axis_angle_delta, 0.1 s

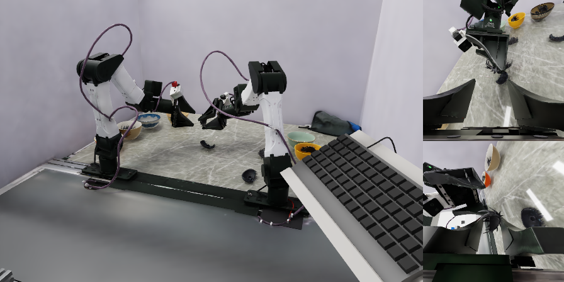R 326 54 125, -7 96 -28, 40 -23 -89, 45. L 323 107 144, 35 -92 -16, -89 -28 -35, 80. Camera -875 -388 592, 87 30 -40, 32 -95 0

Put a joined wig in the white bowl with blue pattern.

right position: 0.5 -0.4 0.7; rotation: 0.62 -0.74 0.25 3.3; gripper: 3.9
left position: 0.0 -1.3 -0.7; rotation: -0.10 -0.47 -0.88 6.4; gripper: 8.0
